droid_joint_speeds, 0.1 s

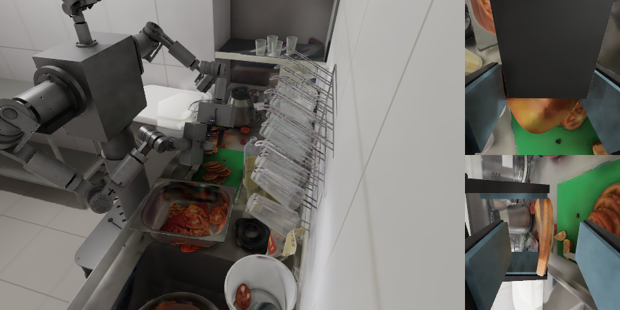R joints 129 -102 40 89 39 -63 -110, 391 55 222, 24 83 -51, -1 -52 -85, 46. L joints -139 -83 154 -100 -58 81 27, 398 79 219, 0 -52 -85, -97 20 -12, 53. Camera 726 -793 888, -21 75 -63, 96 27 0

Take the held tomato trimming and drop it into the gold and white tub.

[0.00, 0.00, 0.00, 0.00, 0.00, 0.00, 0.00, 0.98, 0.00, 0.00, 0.00, 0.00, 0.00, 0.00, 0.00, 0.48]
